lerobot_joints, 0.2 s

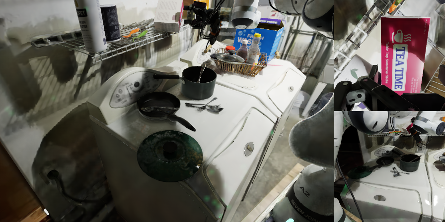R joints -54 29 37 -85 86 122 -62, 789 -161 379, 76 65 2, -43 48 77, 84. Camera 14 523 541, 65 -49 -58, -60 -80 1
{"j1.pos": -54.4, "j2.pos": 29.3, "j3.pos": 36.7, "j4.pos": -84.9, "j5.pos": 85.8, "j6.pos": 122.0, "j7.pos": -62.0, "grip.pos": 100}

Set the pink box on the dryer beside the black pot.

{"j1.pos": -51.2, "j2.pos": 31.8, "j3.pos": 36.1, "j4.pos": -81.1, "j5.pos": 83.5, "j6.pos": 124.8, "j7.pos": -59.4, "grip.pos": 100}
